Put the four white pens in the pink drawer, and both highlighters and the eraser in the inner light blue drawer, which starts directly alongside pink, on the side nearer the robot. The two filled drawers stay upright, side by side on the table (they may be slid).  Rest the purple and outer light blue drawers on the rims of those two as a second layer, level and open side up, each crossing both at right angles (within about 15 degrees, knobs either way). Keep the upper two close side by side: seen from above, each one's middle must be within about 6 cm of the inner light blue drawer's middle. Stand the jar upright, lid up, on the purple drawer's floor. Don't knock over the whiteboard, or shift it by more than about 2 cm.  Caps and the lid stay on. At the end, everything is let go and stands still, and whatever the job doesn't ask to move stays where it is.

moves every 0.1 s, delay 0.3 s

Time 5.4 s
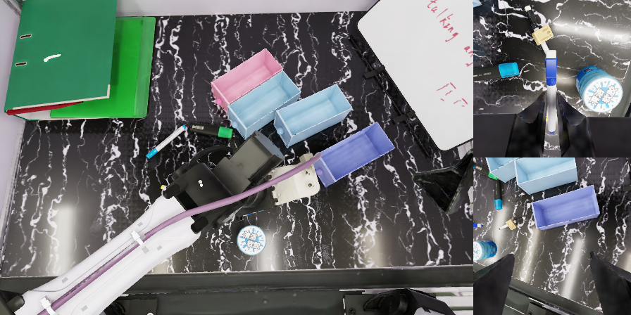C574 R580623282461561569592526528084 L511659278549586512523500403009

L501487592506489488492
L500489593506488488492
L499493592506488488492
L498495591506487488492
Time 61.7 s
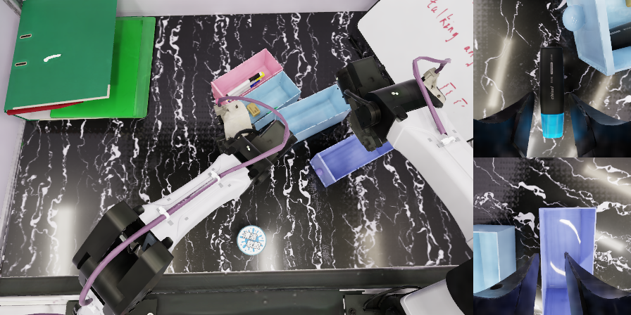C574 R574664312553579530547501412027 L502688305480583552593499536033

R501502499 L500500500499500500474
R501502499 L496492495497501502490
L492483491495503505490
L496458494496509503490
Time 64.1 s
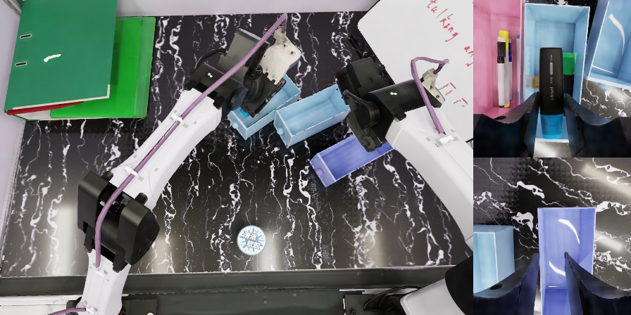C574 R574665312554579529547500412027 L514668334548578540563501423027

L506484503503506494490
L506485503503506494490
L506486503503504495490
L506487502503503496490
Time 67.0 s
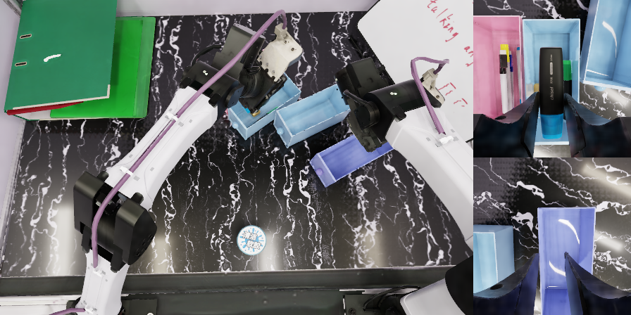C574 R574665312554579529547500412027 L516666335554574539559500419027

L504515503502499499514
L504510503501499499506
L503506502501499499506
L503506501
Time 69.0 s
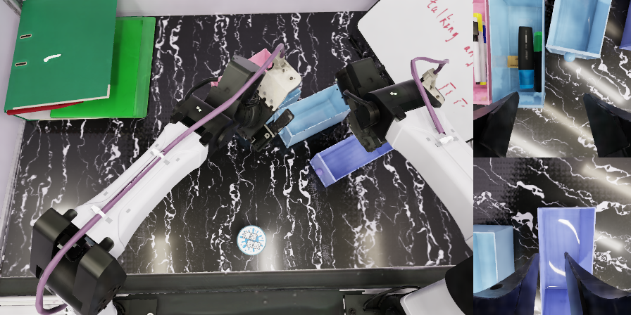C574 R574665312554579529547500412027 L514662314553575540561500420079

R495490500505505492500 L492503421501495498500
R481492502508503488500 L493505421501497498500
R466494506510499487500 L494507420500498499500
R469499507509498490500 L496507437500499499500
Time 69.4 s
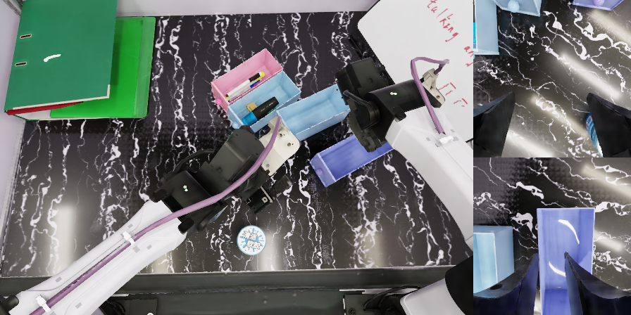C574 R574664312555578529546500411027 L511661284553574540560500420084

R480503506507499493500 L497506454500499500500
R495499506506502496500 L497505480
R501496506505503498500 L497506495501496502500
R501495506504502499500 L498505501501497502500
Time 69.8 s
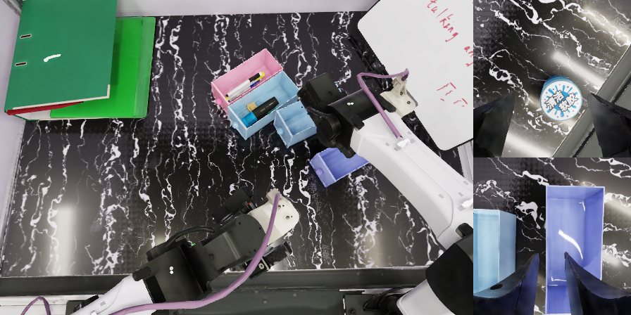C574 R565667310562570534549498413027 L511662258557573538556499417084

R501496505503502499500 L498505502501498502500
R500496504503501500500 L499505501
R500496504503501500500 L499504501
R500495504 L500504501
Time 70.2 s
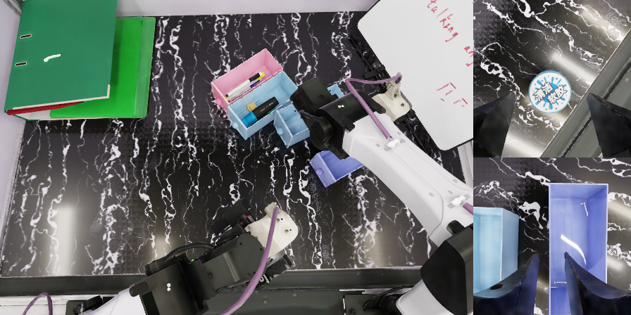C574 R565667311564568535548499412027 L510662255556573539558499419084

R499496504 L500504501
R499496503 L500504500
R499496503 L500504500
R499497503 L500503500
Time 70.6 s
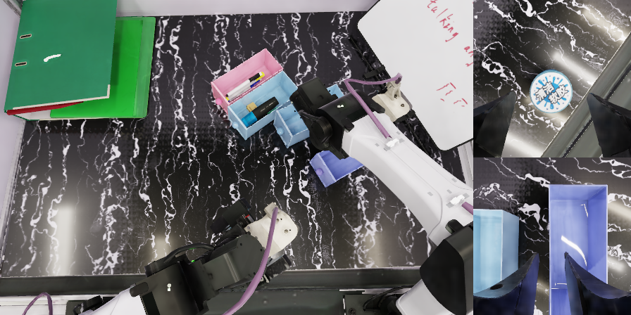C574 R565667311565567535548499412027 L510662255556573540559500419084

R499497503 L500503500
R499498501
hold
hold
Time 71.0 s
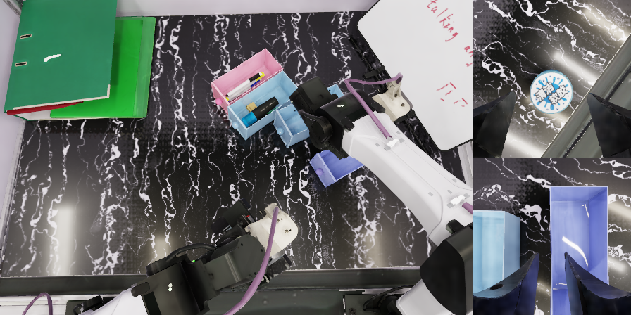C574 R565667312565567535547500412027 L510663255555573540559500419084

hold
R498509503501499501500
R497518506503499501500
R498529503501499501500
R501539497498499499500
R503538493496499498500
R503534493495499498500
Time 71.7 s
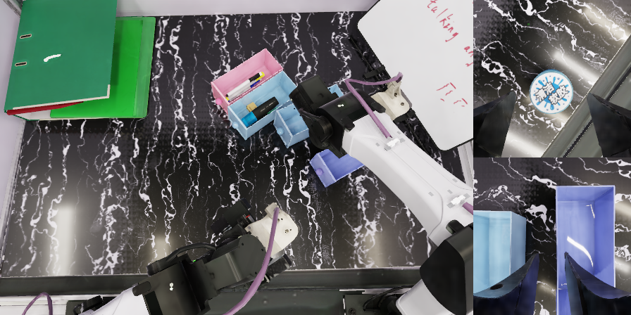C574 R564667314564567538547504412027 L510663255555573540559500419084

R502524494496499498500
R502518494497499498500
R502515493496499498500
R503515492496499498500
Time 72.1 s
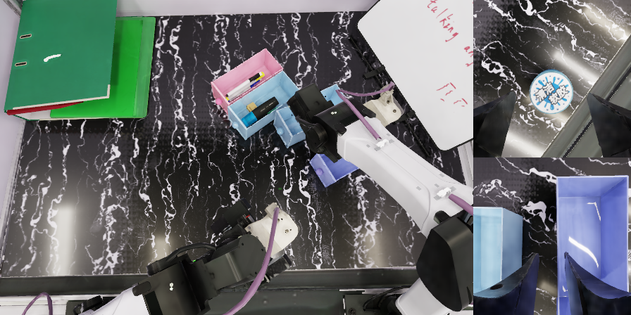C574 R564674313564567538547504412027 L510663255555573540559500419084

R503514492495499498500
R503514492495499498500
R503513492496499498472
R502509494497499499473
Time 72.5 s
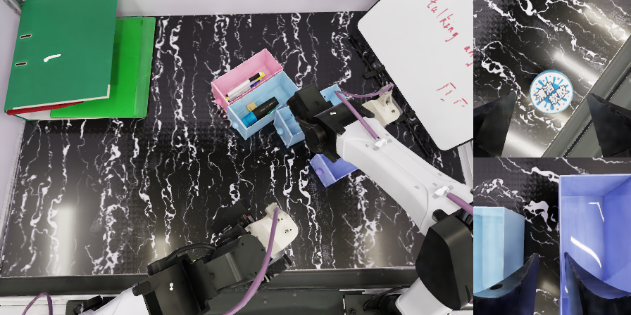C574 R564675314564567538547505412027 L510663255555573540559500419084

R500504497498499499482
R499502499
R499502499
R500502499
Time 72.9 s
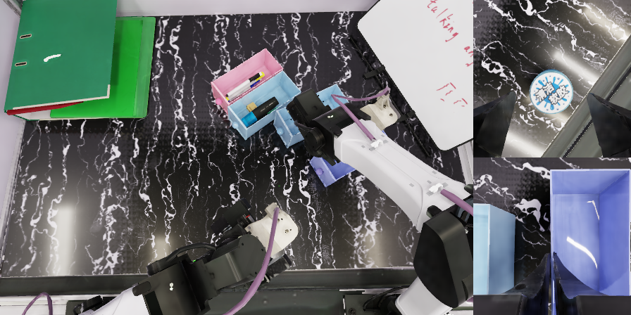C574 R565678312565567536548501412002 L510663255555573540559500419084

R503493494497500498498
R507484489495500496498
R505462495498498493498
R503441502502496491498
R484425517509487490498
R468418527515479490498
R455424525515471491498
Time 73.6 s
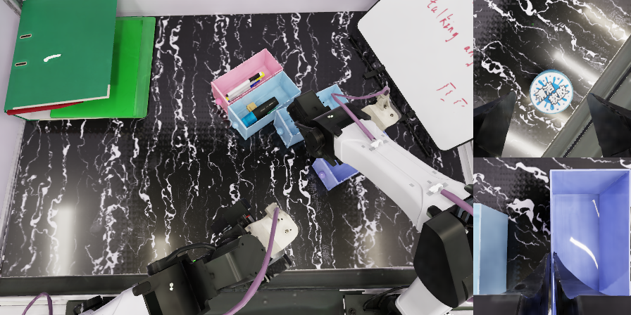C574 R566676310567566534548496413002 L510663255555573540559500419084

R449430523516467493498
R448438524515465497498
R450447524514465499499
R450458522512464499499
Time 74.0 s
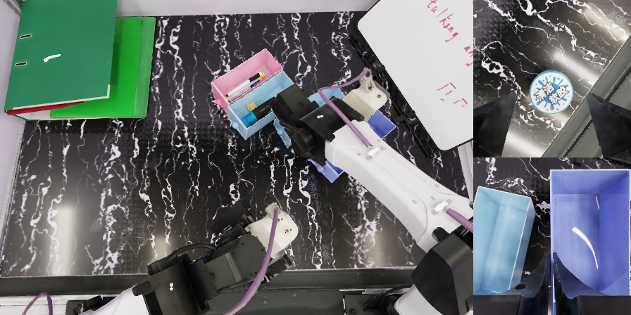C574 R556663314564558551566494425002 L510663255555573540559500419084

R445465522510462501498
R436471522508457503498
R428471521506452506498
R426472521505450507498
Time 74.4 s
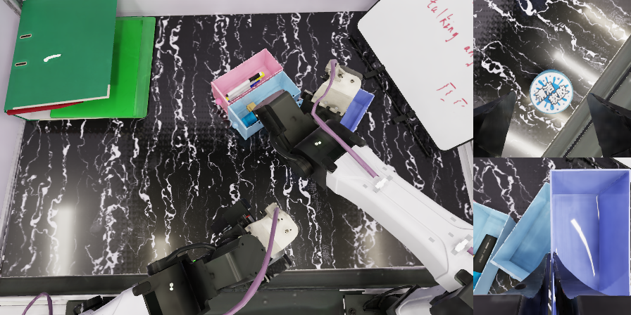C574 R543654318545551573587495450002 L510663255555573540559500419084

R425472520504449508498
R425476518501448508499
R425483515498448507498
R429489517494451506498
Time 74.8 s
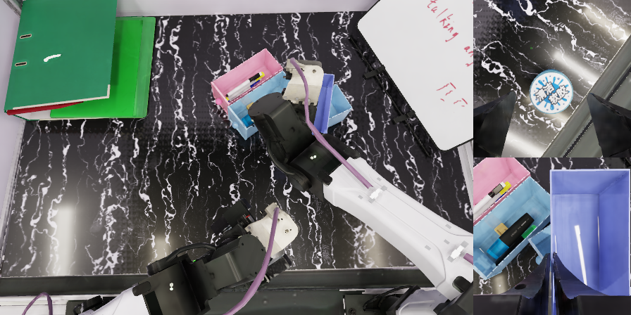C574 R528655322514554583599492488002 L510663255555573540559500419084

R431489521493455505498
R442483524493464505498
R452483521492471504498
R466483514494480504498
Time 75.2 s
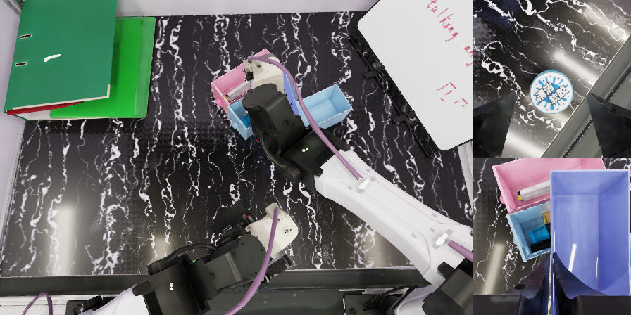C574 R511659324479562576595493532002 L510663255555573540559500419084

R476483508495486504498
R487484502497491505498
R490483501498493505498
R492483501499495506498
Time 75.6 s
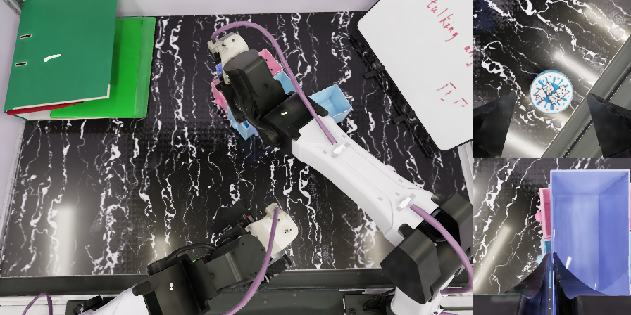C574 R498659331463568564585496553002 L510663255555573540559500419084

R492483501500495506498
R491483502500496507499
R491483503500496507498
R492484503501497506498
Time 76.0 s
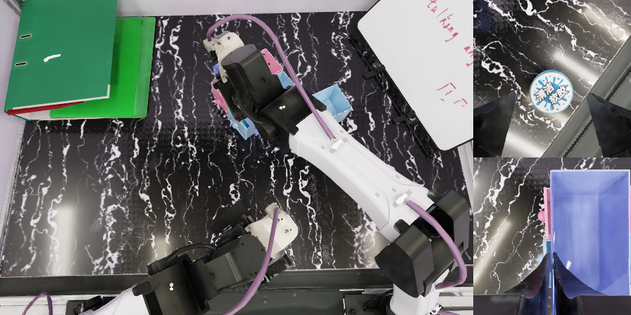C574 R497659331462570561583496556002 L510663255555573540559500419084

R493484504502498506499
R494486504503499505498
R495487504503499504498
R495487504503500503498
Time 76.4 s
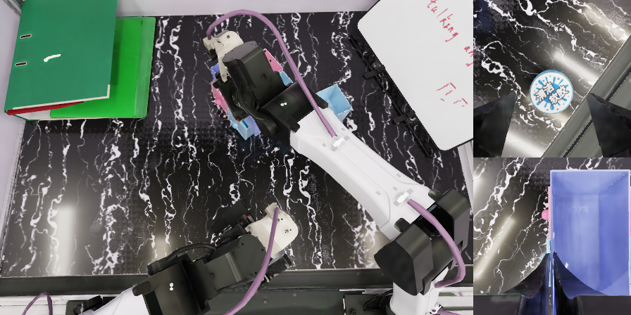C574 R497658330460570558582499558002 L510663255555573540559500419084

R496488504504500503498
R498492503503501502499
R500496502
R501498500
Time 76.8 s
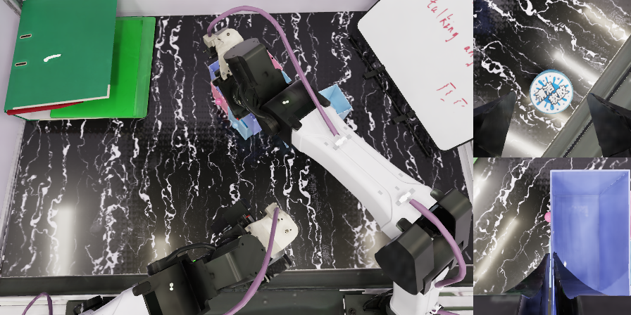C574 R496656331457569558581501559002 L510663255555573540559500419084

R502499499
R501499499
R502500498
R502500498
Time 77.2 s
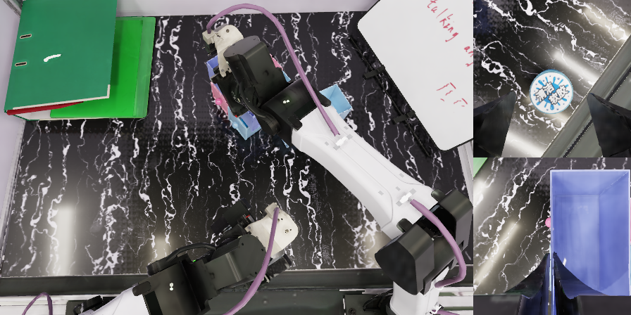C574 R495655332456567559581501559002 L510663255555573540559500419084

R502500498
R502500498
R502500498
R502500499
R502499499
R502499500
hold
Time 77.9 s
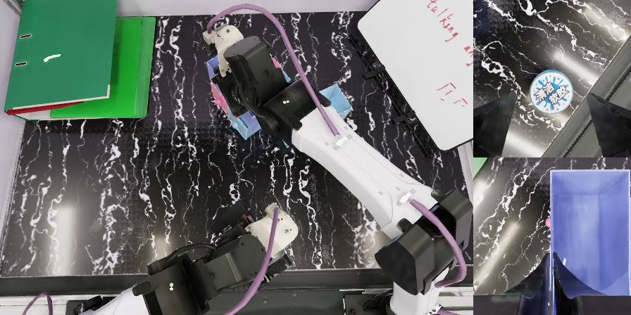C574 R495655331456567559581501559002 L510663255555573540559500419084

hold
hold
hold
hold
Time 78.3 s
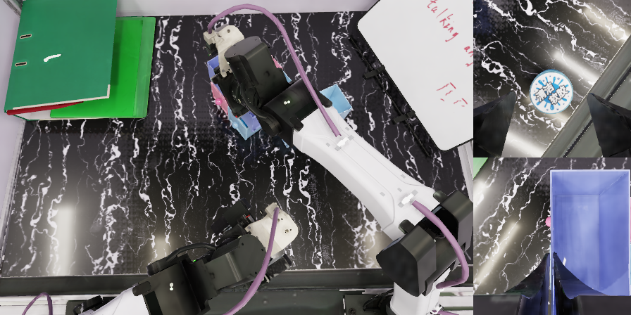C574 R495655331456567559581501559002 L510663255555573540559500419084

R499504502
R498507503500500501498
R498512503
R499516502
R499516501499500500498
R499511502
R498505503
R498505502
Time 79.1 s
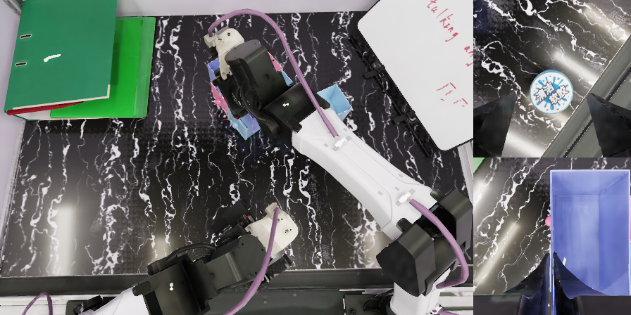C574 R495658331456568559581501559002 L510663255555573540559500419084

R499506502
R499506502
R499505502
R499505501
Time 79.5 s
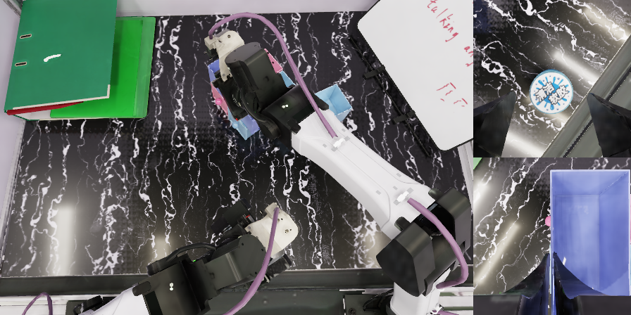C574 R495658331456567559581501559002 L510663255555573540559500419084

R499506501
R500506501
R500506500499500499514
R500506500499500499512
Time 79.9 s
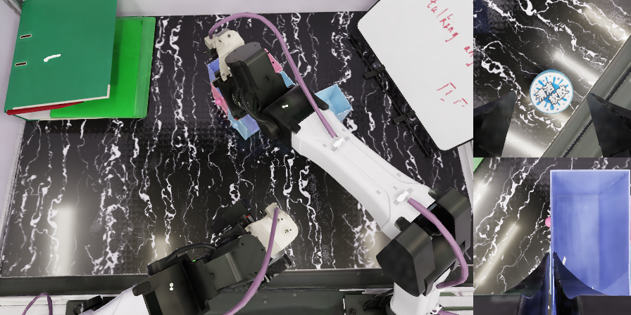C574 R495658331455567560581502559002 L510663255555573540559500419084

R500506500499500499510
R501507500
R501507499
R501507499
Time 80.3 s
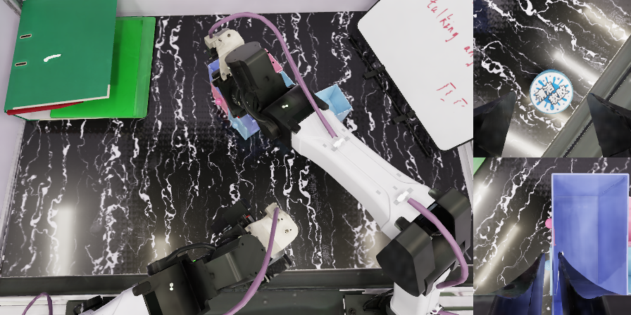C574 R495658332455566560581502559013 L510663255555573540559500419084

R504501495496500497500
R507496490493500495500
R507475494496502497500
R504451501500504500500
R506442499503511502500
R510447493503518502500
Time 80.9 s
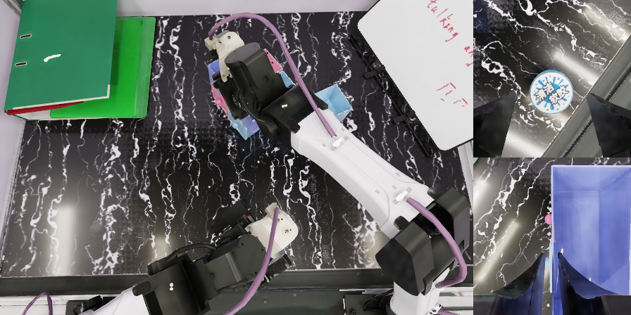C574 R496659330457569558581501559013 L510663255555573540559500419084

R524468473500528500515
R534474457499535500515
R541473444501542501511
R546472440503547502500
